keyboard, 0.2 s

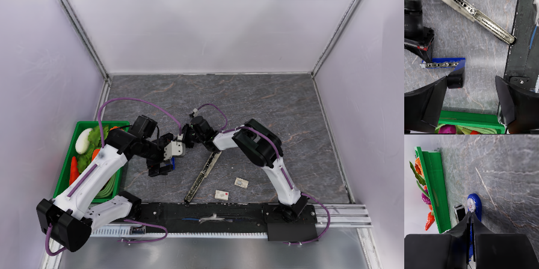R -150 933 478, -81 48 33, 53 85 5, 0. L -148 787 322, 57 82 7, 6 5 -100, 81. Camera 954, -2 87 48, 100 2 0

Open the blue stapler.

L> f4 s19 k2
